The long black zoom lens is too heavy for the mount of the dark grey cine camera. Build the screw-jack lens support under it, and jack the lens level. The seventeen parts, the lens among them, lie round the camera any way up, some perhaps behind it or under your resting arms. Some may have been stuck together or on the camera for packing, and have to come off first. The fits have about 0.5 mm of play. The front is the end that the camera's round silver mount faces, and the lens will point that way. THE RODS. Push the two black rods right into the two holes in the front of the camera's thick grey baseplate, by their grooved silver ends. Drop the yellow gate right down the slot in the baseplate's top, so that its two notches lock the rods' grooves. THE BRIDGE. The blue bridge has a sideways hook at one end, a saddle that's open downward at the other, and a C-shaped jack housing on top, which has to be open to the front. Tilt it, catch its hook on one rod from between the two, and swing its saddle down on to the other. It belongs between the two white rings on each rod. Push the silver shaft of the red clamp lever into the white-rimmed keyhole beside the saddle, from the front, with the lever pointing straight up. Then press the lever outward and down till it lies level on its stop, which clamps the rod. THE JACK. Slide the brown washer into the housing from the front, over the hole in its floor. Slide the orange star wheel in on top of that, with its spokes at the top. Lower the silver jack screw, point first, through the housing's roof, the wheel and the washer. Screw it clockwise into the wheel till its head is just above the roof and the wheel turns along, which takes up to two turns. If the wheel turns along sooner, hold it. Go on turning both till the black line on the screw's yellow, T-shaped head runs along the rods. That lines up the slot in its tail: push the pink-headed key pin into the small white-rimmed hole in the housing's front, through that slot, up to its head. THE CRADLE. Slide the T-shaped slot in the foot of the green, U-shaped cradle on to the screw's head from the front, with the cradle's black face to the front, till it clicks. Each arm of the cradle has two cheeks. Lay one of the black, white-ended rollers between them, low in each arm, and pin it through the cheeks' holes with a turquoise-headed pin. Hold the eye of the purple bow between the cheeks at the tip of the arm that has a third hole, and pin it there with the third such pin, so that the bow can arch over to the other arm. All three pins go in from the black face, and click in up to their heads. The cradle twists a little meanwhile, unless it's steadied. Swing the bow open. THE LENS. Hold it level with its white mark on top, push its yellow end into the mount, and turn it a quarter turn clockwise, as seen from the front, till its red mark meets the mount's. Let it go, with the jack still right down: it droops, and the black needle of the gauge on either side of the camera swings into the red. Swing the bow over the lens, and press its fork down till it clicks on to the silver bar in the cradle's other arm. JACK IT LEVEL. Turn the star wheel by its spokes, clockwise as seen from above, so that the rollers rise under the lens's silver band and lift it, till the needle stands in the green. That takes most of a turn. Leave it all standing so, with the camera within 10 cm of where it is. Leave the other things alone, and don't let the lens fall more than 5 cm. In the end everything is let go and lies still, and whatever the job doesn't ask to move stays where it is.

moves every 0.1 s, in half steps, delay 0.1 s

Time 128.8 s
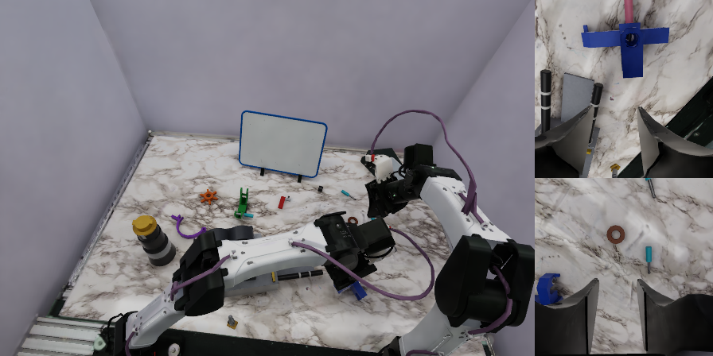C551 R584673361474587542586501551044 L552676315538590519541502409049

L541530496503492484500
L537526495502494486500
L537518495502494486500
L535516496502494486500
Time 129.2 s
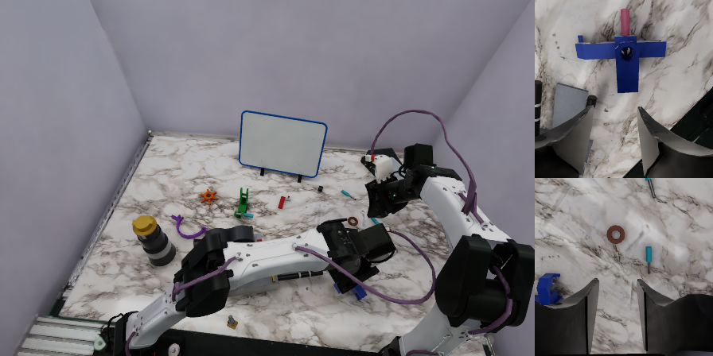C551 R584673361474587542586501551044 L555680315541589520543501410049

L531518495502494488500
L529520494501496490500
L527518494503496490500
L523512495502496492500
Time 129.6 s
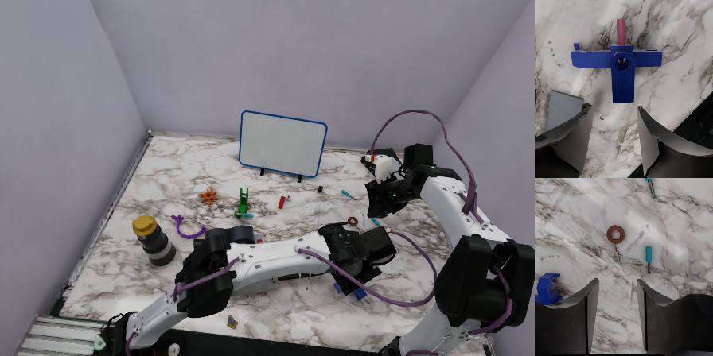C551 R584673361474587542586501551044 L557682315543588521545500411049

L518508495502498492500
L516504497502498492500
L515502498502498492500
L513502498502498494500
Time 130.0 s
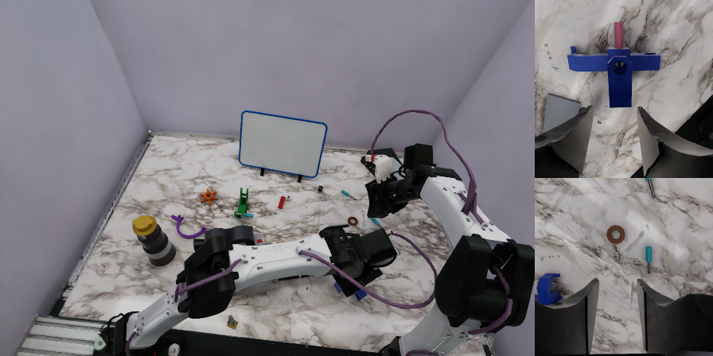C551 R584673361474587542586501551044 L558683314544587521545499411049

L511498497502498494500
L509496497
L505498497
hold
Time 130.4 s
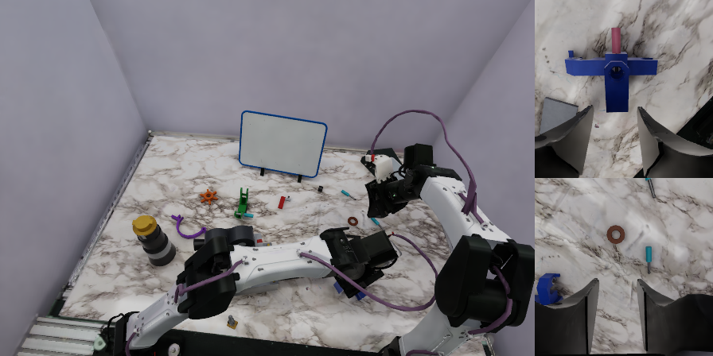C551 R584673361474587542586501551044 L560683314545586522546499411049

hold
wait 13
L503516503
L509530505
L511534504503500499500
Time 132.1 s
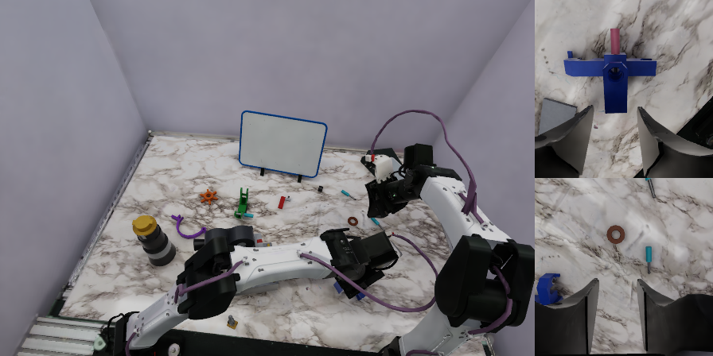C551 R584673361474587542586501551044 L559684314545586522546499411049

L517540505
L519546506
L518544508
L519540506
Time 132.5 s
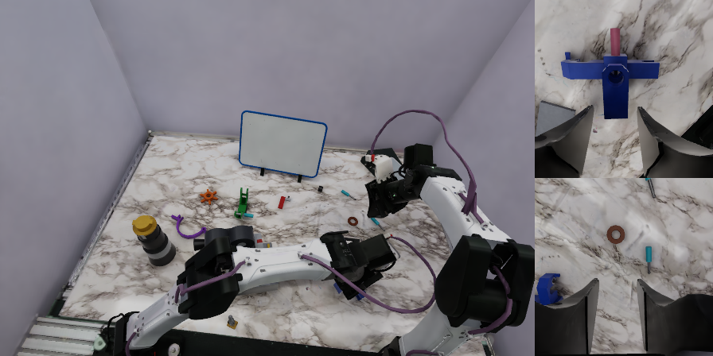C551 R584673361474587542586501551044 L561687314546586523546499411049

L515540505
L515540505
L515540507
L513542506
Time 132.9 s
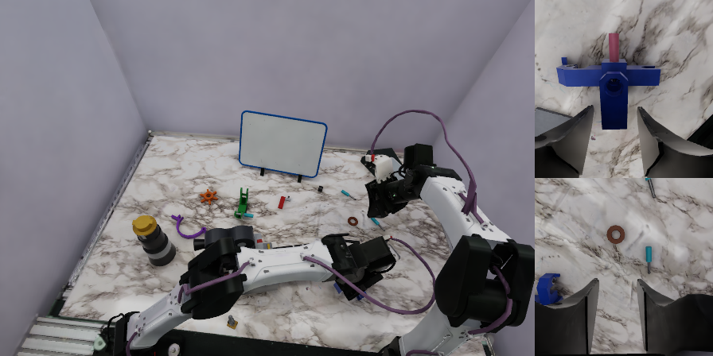C551 R584673361474587542586501551044 L562689314546586523546499411049

L511538505
L509532505
L509526505
L509524505
